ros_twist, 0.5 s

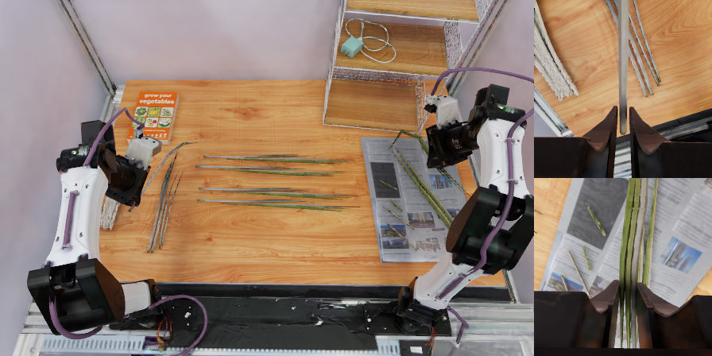R 352 -388 157, 40 26 -88, 43 -90 -7, 14. L 239 347 156, 32 -11 -94, -43 -90 -4, 6. Camera -168 8 960, 50 2 -86, 2 -100 -2

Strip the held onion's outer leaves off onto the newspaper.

right_twist: {linear: {x: -0.093, y: -0.039, z: -0.081}, angular: {x: -0.10, y: -0.06, z: -0.02}}
right_gripper: {position: 0.011}
left_twist: {linear: {x: -0.012, y: 0.029, z: -0.005}, angular: {x: -0.02, y: -0.04, z: 0.38}}
left_gripper: {position: 0.004}
